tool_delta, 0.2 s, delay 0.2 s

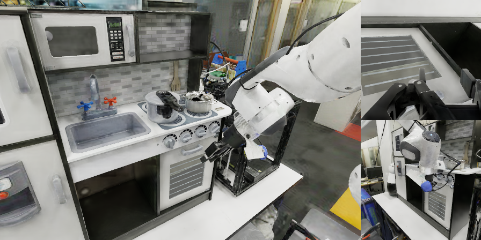R 122 502 612, -61 79 5, -63 -45 -63, 51. Camera 916, 2 48 88, 100 -4 0

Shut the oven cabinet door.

R512502494501502500499
